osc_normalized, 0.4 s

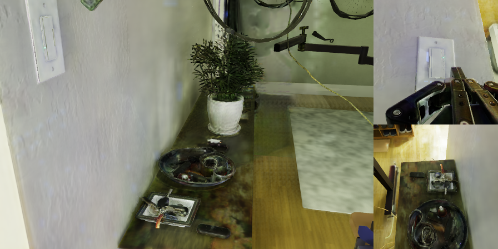R 631 19 612, 69 12 -71, -16 99 1, 0. Camera 405 508 622, 17 -92 -36, -98 -18 0

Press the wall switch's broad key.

[0.000, 0.000, 0.000, 0.001, -0.003, -0.002, 0.99]
